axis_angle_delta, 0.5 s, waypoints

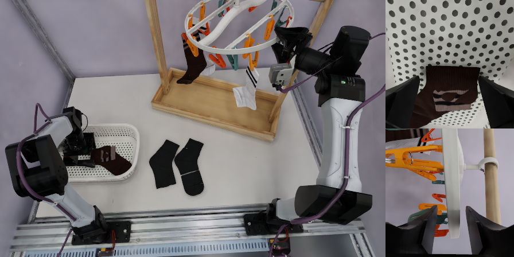R 400 -275 476, 68 73 -9, 3 9 100, 42. L 295 388 26, -6 23 -97, 99 15 -2, 85. Camera -126 -29 888, 52 -1 -85, -5 -100 -2

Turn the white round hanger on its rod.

right position: 0.2 0.6 0.0; rotation: 0.01 -0.39 0.92 1.5; gripper: 4.2
left position: 0.3 0.2 -0.2; rotation: 0.03 -0.70 -0.72 1.4; gripper: 8.6
